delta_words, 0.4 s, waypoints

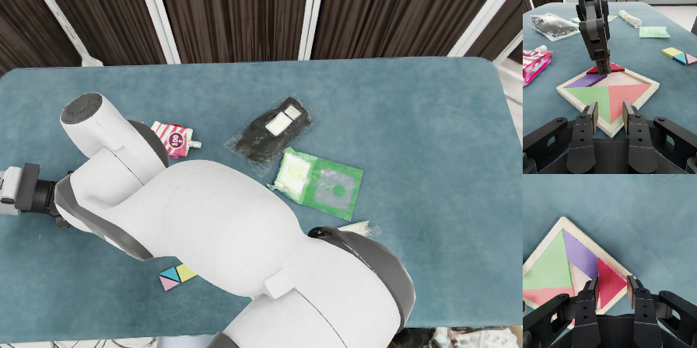R -252 801 263, 8 99 -12, 100 -7 5, 32. L -372 806 251, 89 45 1, 0 0 -100, 29. Camera 833, 0 93 37, 100 0 0

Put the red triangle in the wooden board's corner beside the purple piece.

R right 4 down 3 near 4 tipaway 5 tipleft 3 close 31 L down 9 near 3 tipaway 0
